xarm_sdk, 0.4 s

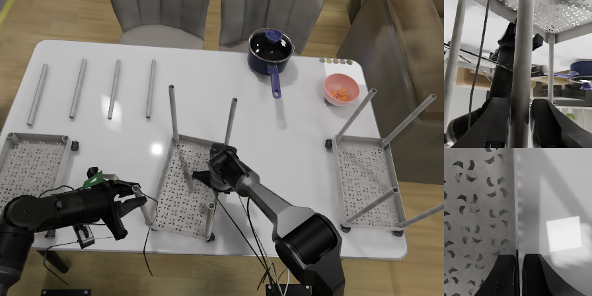R 342 -47 59, 12 -2 -99, -15 -99 0, 2. L 229 139 261, 44 -70 -57, 84 55 -3, 13. Camera -3 -2 919, 48 -4 -88, 5 -100 8
right.set_servo_cartesian([342.1, -47.3, 59.2, -179.9, -6.8, -8.5])
right.set_gripper_position(23)
left.set_servo_cartesian([229.3, 138.7, 260.7, -177.3, 55.3, 125.4])
left.set_gripper_position(121)

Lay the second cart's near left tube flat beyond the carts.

right.set_servo_cartesian([337.4, -49.7, 54.3, -181.2, -5.6, -8.3])
right.set_gripper_position(0)
left.set_servo_cartesian([229.3, 137.3, 274.1, -179.6, 56.2, 123.0])
left.set_gripper_position(0)
